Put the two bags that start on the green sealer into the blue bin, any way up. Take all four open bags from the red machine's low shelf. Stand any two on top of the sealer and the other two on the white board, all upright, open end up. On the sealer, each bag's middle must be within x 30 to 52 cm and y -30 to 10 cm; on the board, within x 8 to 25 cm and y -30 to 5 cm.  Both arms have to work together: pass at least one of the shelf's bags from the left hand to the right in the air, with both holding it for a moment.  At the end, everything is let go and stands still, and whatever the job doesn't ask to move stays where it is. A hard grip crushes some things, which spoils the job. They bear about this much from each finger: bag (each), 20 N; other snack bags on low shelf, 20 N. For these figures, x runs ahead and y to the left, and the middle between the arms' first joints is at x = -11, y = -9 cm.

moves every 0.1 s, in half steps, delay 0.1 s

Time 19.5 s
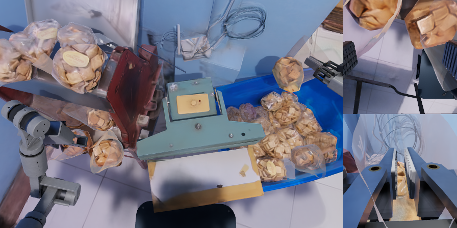C569 R632691376447525581585518549008e647688245 L414707300500600499600500497082e408686264

R701684416480546500500e503536415
R651626437488536497500e500526438
R679668382480542496500e500528419
R737704322475556489500e499528399
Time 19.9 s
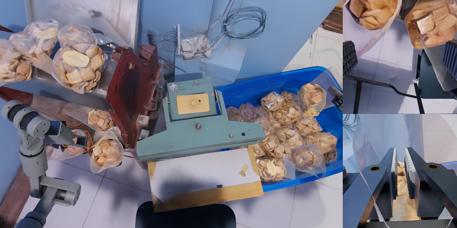C569 R671724362475535590596521519008e647695230 L414707300500600499600500497082e408686264

R643638370480534496500e499516432
R592586398487522495500e499510454
R589576402489522494500e499508459
R542542443493512499500e498504477
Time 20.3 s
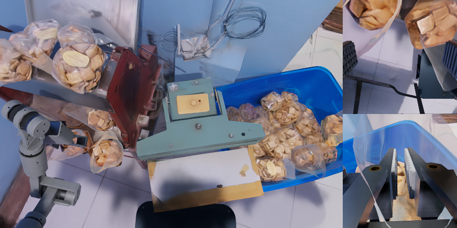C569 R705755331504549587598516487008e647698216 L414707300500600499600500497082e408686264

R503506492
hold
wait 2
R499508498e501500502
R498534492e500500509
